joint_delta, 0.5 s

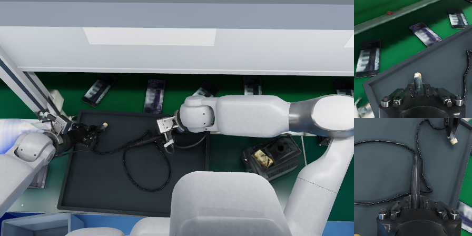R joints -128 -68 94 107 61 -30 -28, 400 129 71, 9 46 -88, 89 35 27, 20. L joints 46 22 7 -119 -86 18 17, 430 330 77, 54 -37 -75, -58 -82 -1, 16. Camera -10 25 1110, 43 3 -90, 3 -100 -2

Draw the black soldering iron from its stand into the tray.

R515492482499515515510480 L516500493501499497498484
